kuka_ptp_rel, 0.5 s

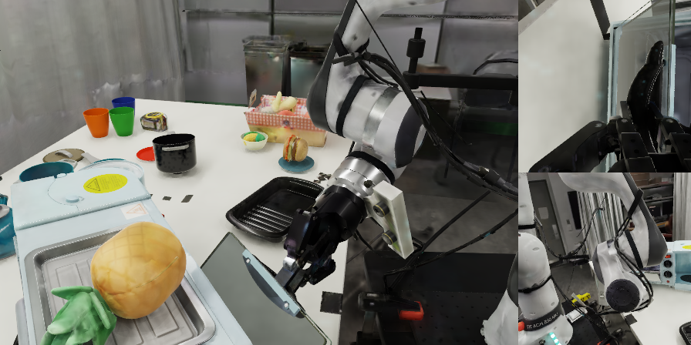R joints 8 5 -44 -164 88 109 -71, 359 -1 114, 56 73 -40, 33 24 91, 21. Camera 374 464 520, 4 -89 -45, -100 -5 0

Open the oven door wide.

PTP_REL {A1 -3.66, A2 10.19, A3 2.12, A4 2.63, A5 2.39, A6 -9.71, A7 -6.93}
GRIP(0.4)
